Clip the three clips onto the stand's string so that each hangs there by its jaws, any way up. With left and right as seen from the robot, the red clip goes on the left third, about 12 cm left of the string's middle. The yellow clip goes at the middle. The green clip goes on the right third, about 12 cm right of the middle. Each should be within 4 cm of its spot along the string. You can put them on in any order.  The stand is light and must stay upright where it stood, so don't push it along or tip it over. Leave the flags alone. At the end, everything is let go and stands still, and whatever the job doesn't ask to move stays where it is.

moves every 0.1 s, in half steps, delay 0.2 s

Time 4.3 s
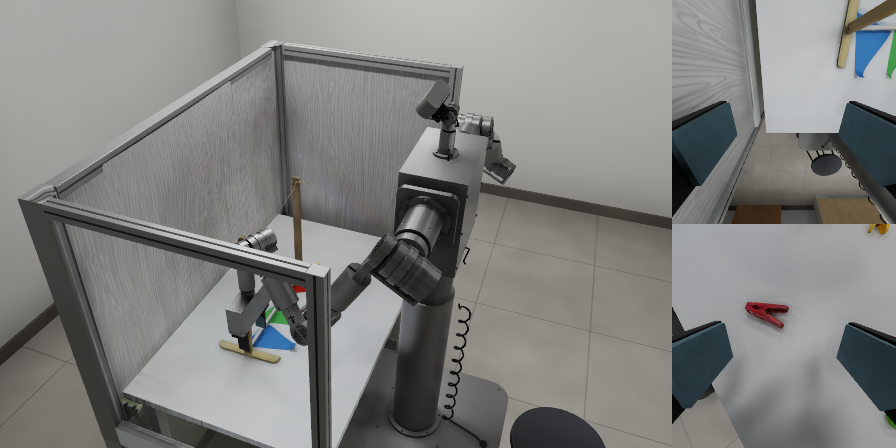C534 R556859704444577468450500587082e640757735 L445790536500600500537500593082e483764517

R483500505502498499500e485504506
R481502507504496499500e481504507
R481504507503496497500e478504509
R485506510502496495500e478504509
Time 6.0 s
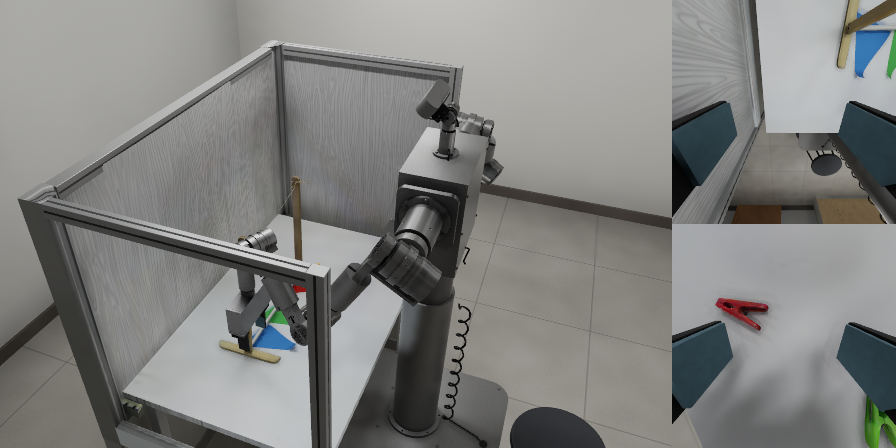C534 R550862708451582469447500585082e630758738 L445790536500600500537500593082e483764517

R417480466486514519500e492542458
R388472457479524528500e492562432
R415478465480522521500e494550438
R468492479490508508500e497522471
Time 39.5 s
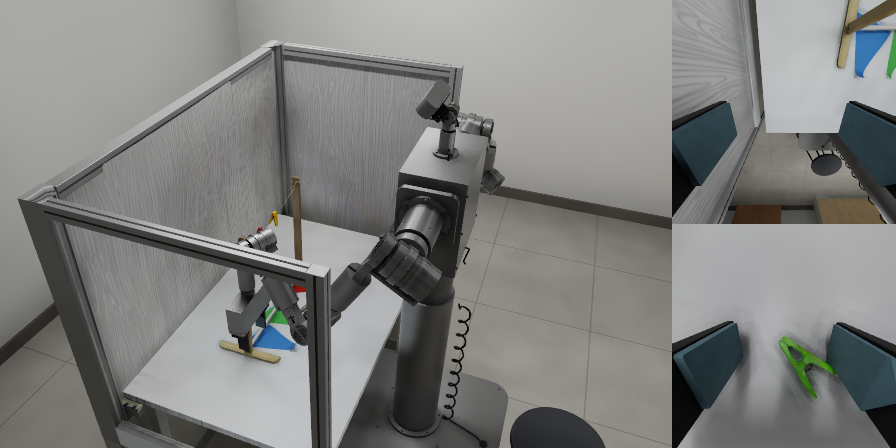C534 R548869734451586511520499598066e631764731 L445790536500600500537500593082e483764517

R508500482
R506500483
R503500481
R502500478
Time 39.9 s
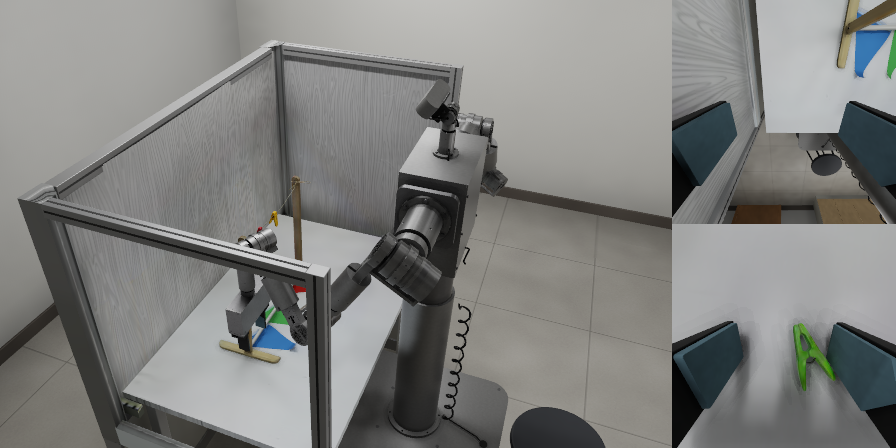C534 R550869730451586510520499598066e634765729 L445790536500600500537500593082e483764517

R501502482
R504492499
R506484510500498500500
R511482517500494500500
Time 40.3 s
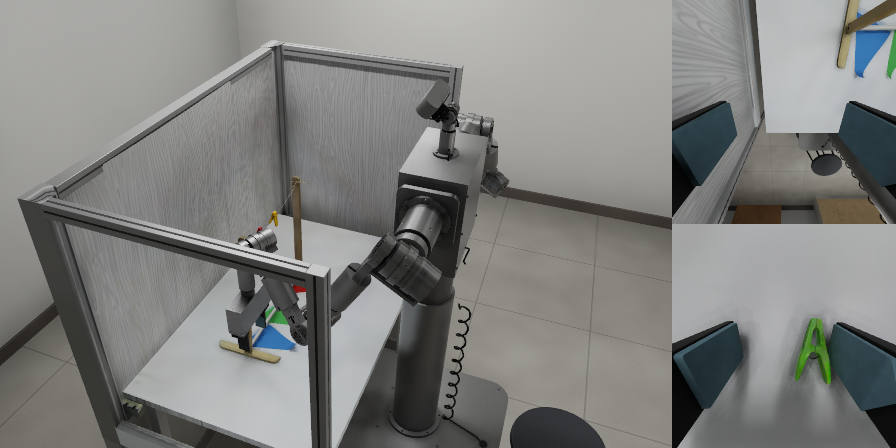C534 R550868726451586510520500598066e635765728 L445790536500600500537500593082e483764517

R513482516
R510486513
R509486511500496500500
R510482515500494500500
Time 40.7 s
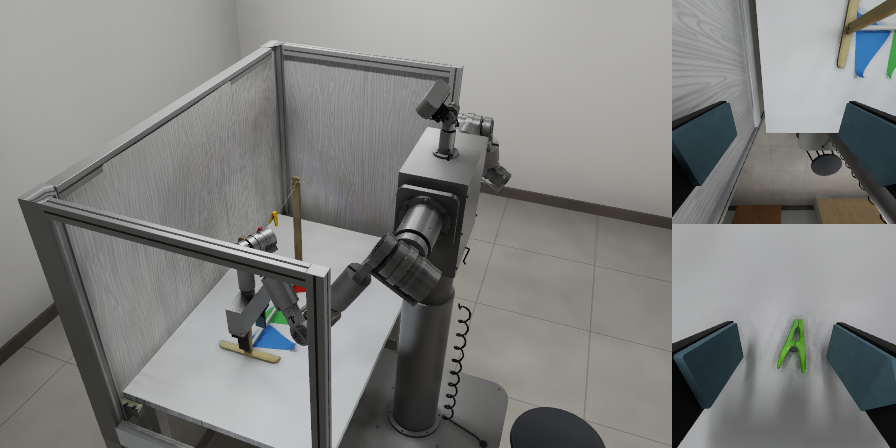C534 R552865729450586509518500598066e637761731 L445790536500600500537500593082e483764517

R509488511
R504496505
hold
hold
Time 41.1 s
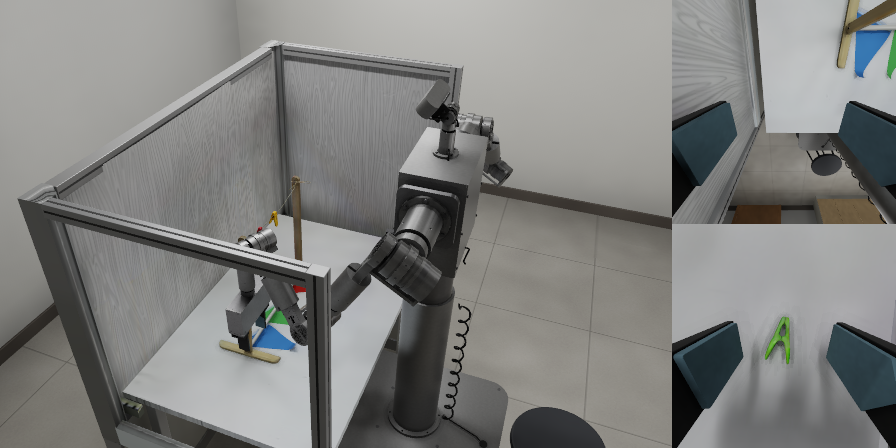C534 R554862732450586508515500599066e638758734 L445790536500600500537500593082e483764517

hold
R499508498500510500480
R499514496500522500480
R499516492500524500492
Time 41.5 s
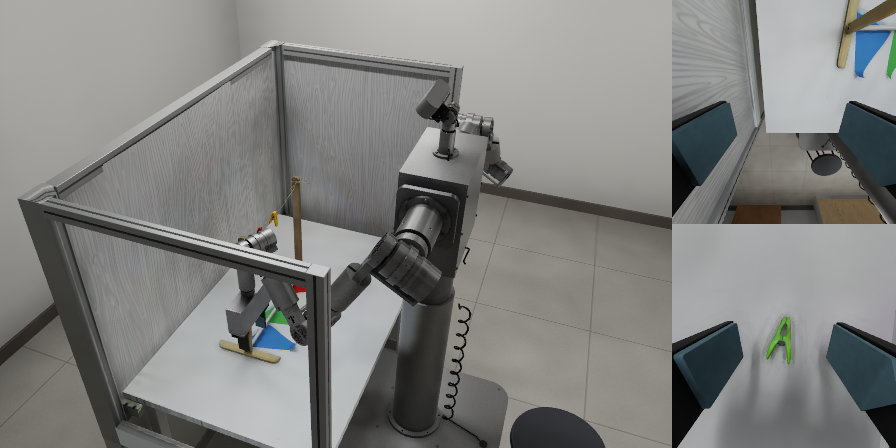C534 R554862731450586509517500599060e638759733 L445790536500600500537500593082e483764517

R500518494500524500500
R500518496498514501500
R500518496
R500516500
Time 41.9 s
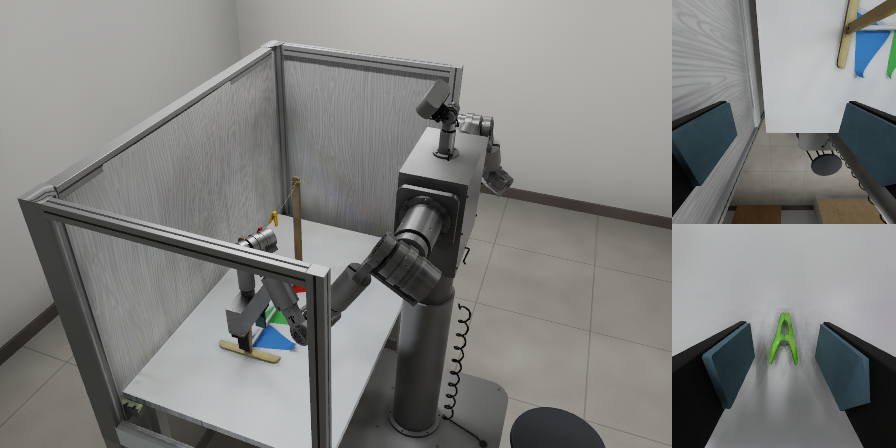C534 R554866730452586516532500595047e639764727 L445790536500600500537500593082e483764517

R500512500
R500506500
R500504500
R500502500500500500462
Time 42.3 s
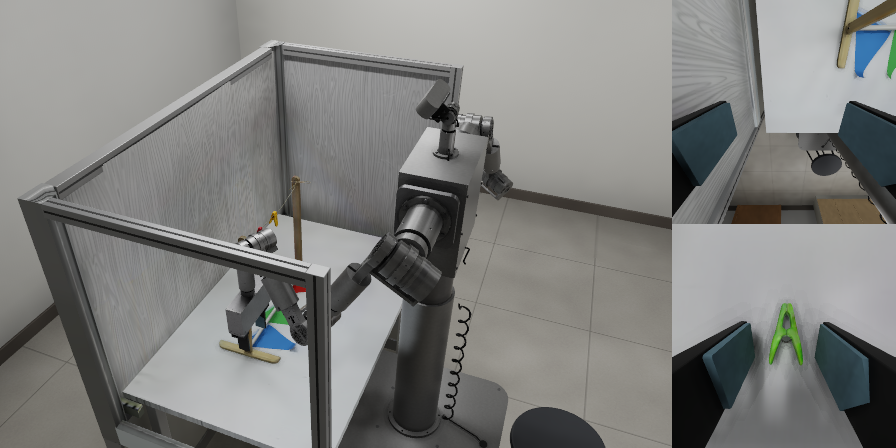C534 R554869730453586516533500594047e638766725 L445790536500600500537500593082e483764517

R500502500500500500462
R501500502500500500478
R500500500500500500494
R500500500500500500494
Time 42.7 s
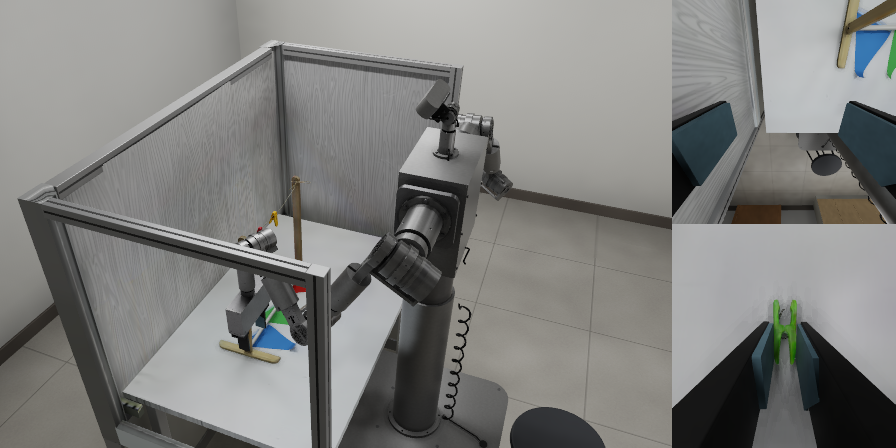C534 R554869730453586516533500594016e638766724 L445790536500600500537500593082e483764517

R500500500500500500495
R500490500500500500505
R500478500
R500474500
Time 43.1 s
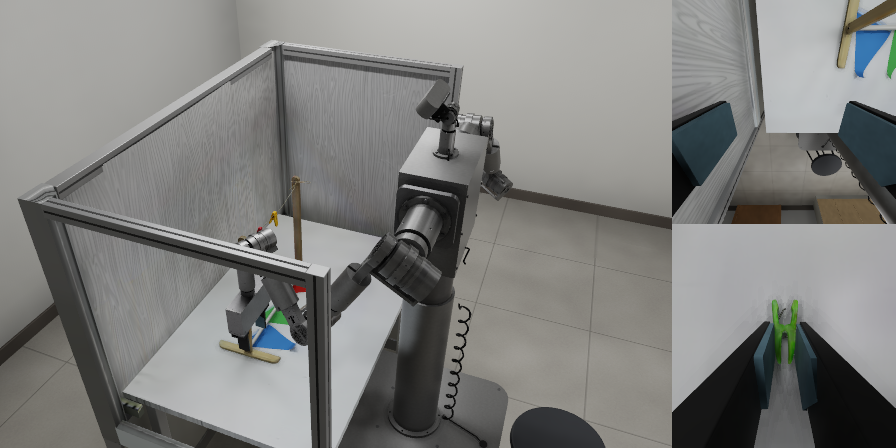C534 R554869730452586516533500594015e638766725 L445790536500600500537500593082e483764517

R500476500
R501476502
R501476502
R500488500
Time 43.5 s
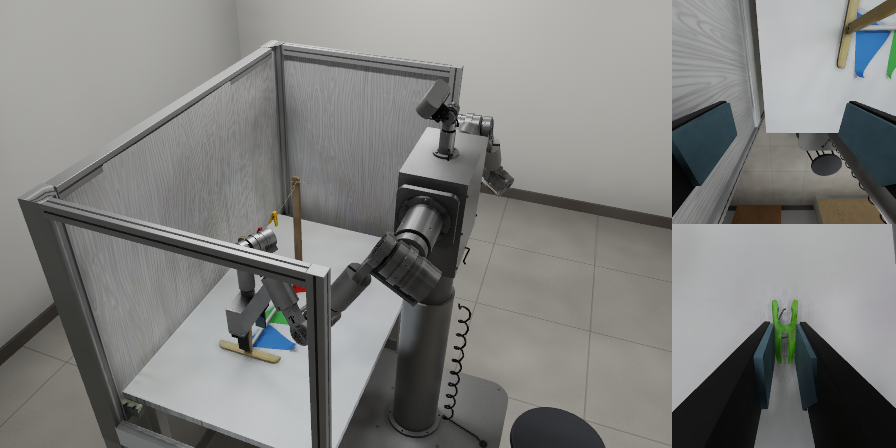C534 R553863730452586517533500594015e639763727 L445790536500600500537500593082e483764517

hold
hold
hold
R451482468487508512500e484512493
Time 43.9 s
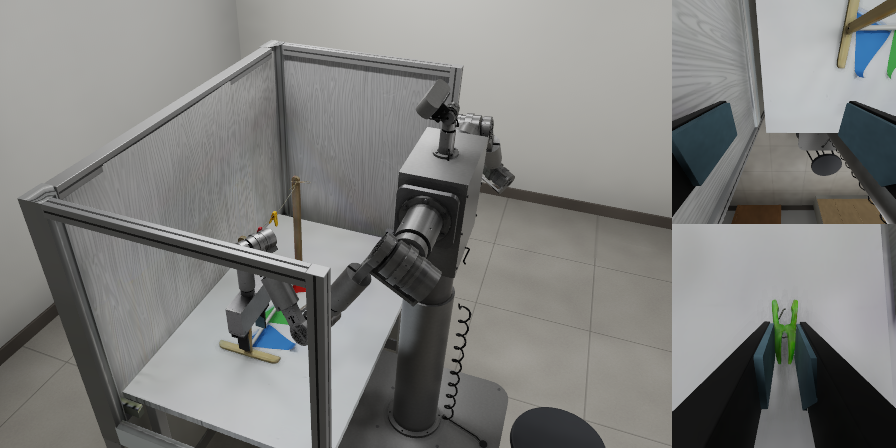C534 R553861731452586517533500594015e639763728 L445790536500600500537500593082e483764517

R321416387450526542500e446544474
R193306304406538572500e398572450
R296356373438522549500e428546466
R301284364425514554500e411540460
R356328394441510541500e432530469
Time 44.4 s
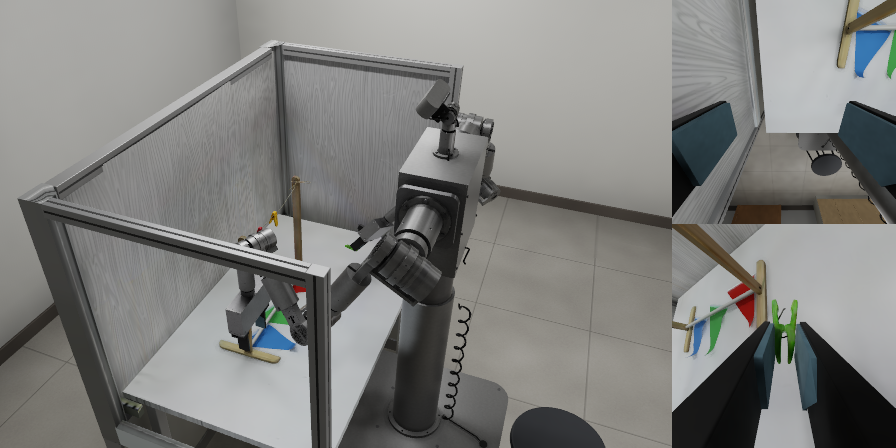C534 R515838705428569494541549576014e627771722 L445790536500600500537500593082e483764517

R354250378430504550500e406528458
R400314413442502534500e432518469
R421284415444494538500e425512468
R443294422442492534500e430508470
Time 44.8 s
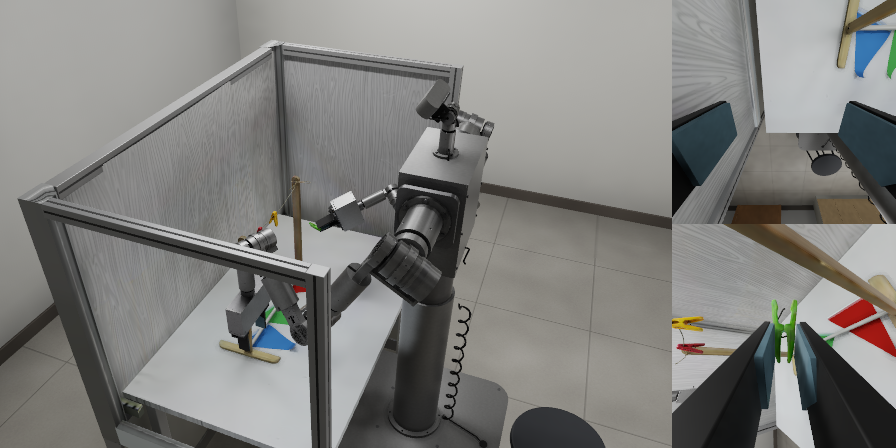C534 R483794680409533473522590538014e611777715 L445790536500600500537500593082e483764517

R476392462475496519500e464504484
R496482495
hold
hold
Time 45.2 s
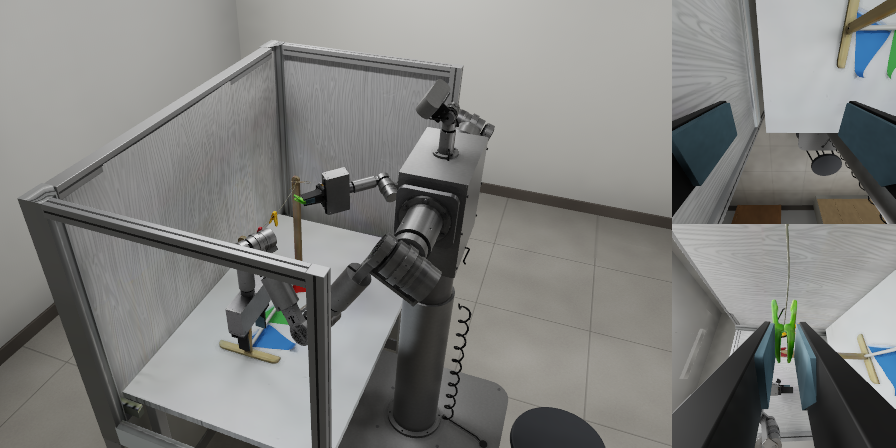C534 R474763669407507464503599511014e600779711 L445790536500600500537500593082e483764517

hold
R495500504
R489500509
R490500508
R492498507
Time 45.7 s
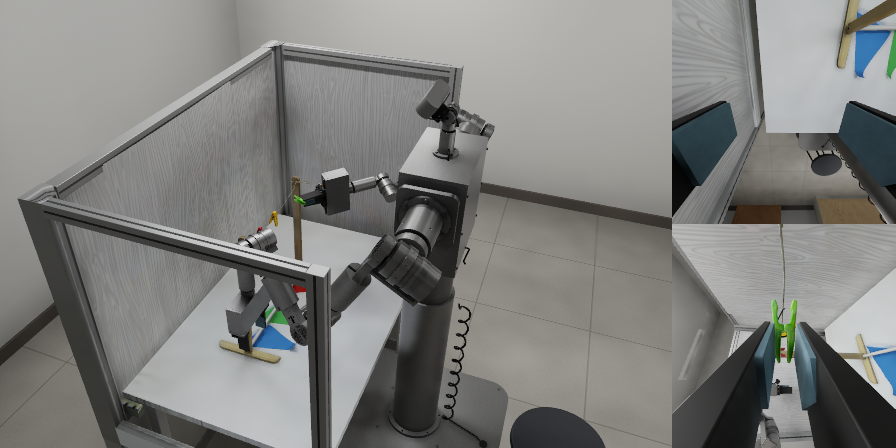C534 R474764669407508465504599511014e600779711 L445790536500600500537500593082e483764517

R490498508
R493498505
R495500504
R493500505
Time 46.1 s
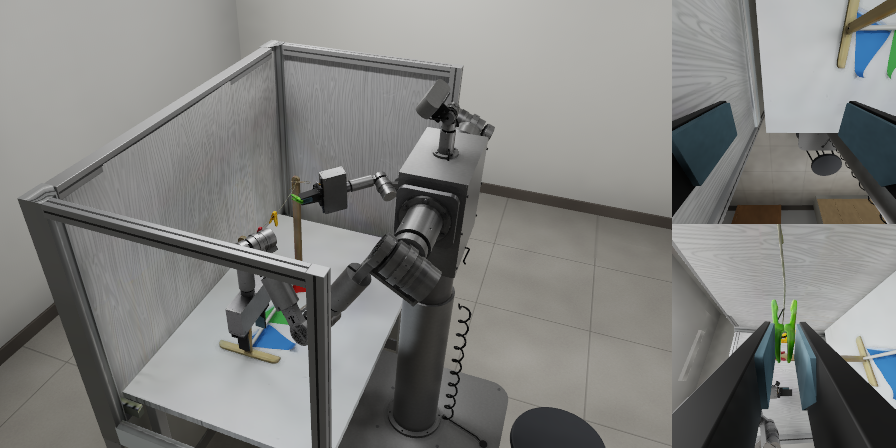C534 R471764671407508465504599511014e598778713 L445790536500600500537500593082e483764517

R492500507
R494500507
R495500504
R495498504
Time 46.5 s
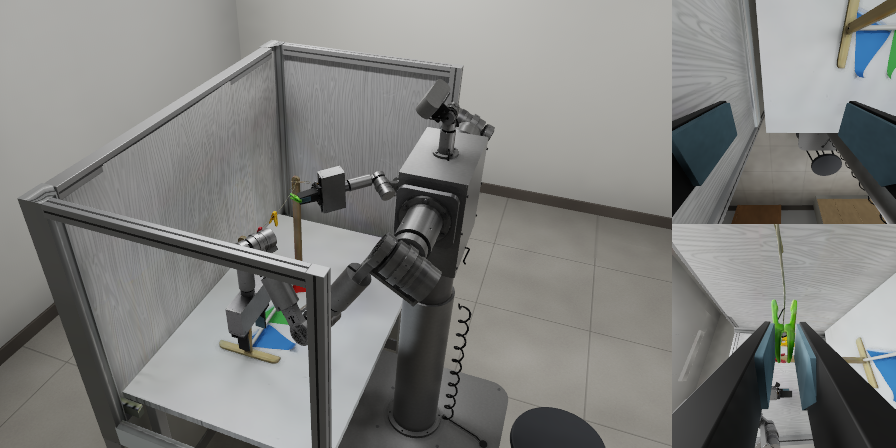C534 R470764672407508465504599511014e597777714 L445790536500600500537500593082e483764517

R495500504
R495500504
R496500501
R496500501
